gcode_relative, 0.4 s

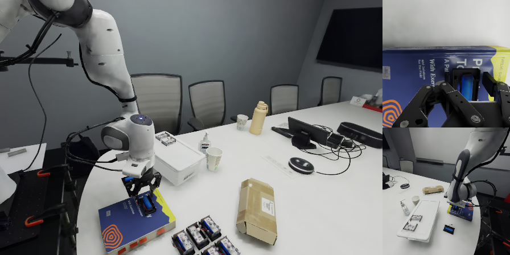R 439 -66 64, -1 0 -100, 100 4 -1, 57. Camera 293 -611 664, 47 76 -45, 87 -49 8

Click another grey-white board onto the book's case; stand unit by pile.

G91 G1 X2.8 Y2.5 Z36.0 A0.0 B0.0 C0.0 S60.0
